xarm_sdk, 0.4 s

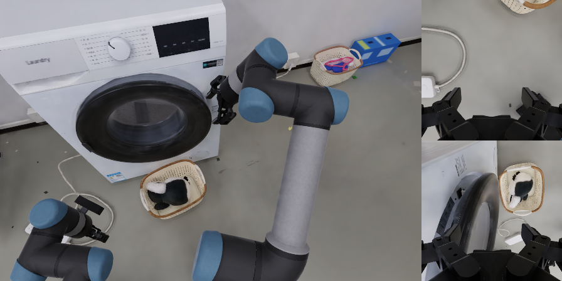R 533 -247 600, 25 43 -87, -97 6 -25, 85. L 329 254 306, -2 -1 -100, -65 -76 2, 85. Camera 78 -111 1196, 49 -14 -86, -28 -96 0
right.set_servo_cartesian([533.0, -247.3, 599.6, -164.2, 25.8, -86.7])
right.set_gripper_position(849)
left.set_servo_cartesian([328.7, 254.2, 306.1, 179.0, 0.5, -40.7])
left.set_gripper_position(849)

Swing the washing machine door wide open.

right.set_servo_cartesian([548.3, -247.9, 623.7, -165.3, 30.5, -92.6])
left.set_servo_cartesian([328.7, 254.2, 306.0, 179.0, 0.5, -40.7])
